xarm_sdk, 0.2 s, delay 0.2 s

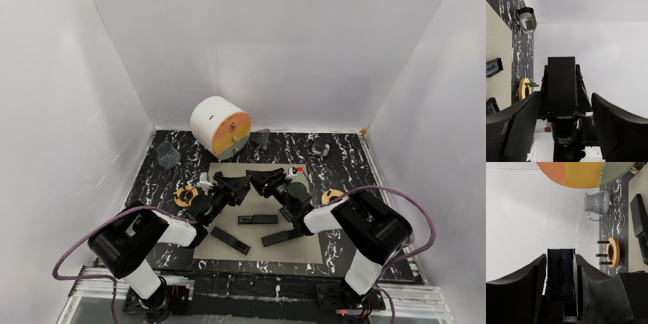R 364 -13 179, 82 57 1, 0 1 -100, 33. L 328 16 184, 81 -58 3, -2 2 100, 60. Camera -81 8 817, 62 2 -78, -1 -100 -3
right.set_servo_cartesian([363.7, -13.4, 179.1, -89.7, 0.3, -54.9])
right.set_gripper_position(314)
left.set_servo_cartesian([327.9, 16.4, 183.7, 88.3, 0.1, 54.6])
left.set_gripper_position(580)

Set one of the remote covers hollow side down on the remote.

right.set_servo_cartesian([363.7, -13.4, 179.0, -89.7, 0.2, -54.9])
right.set_gripper_position(177)
left.set_servo_cartesian([328.8, 16.2, 177.3, 90.1, -0.2, 55.3])
left.set_gripper_position(578)
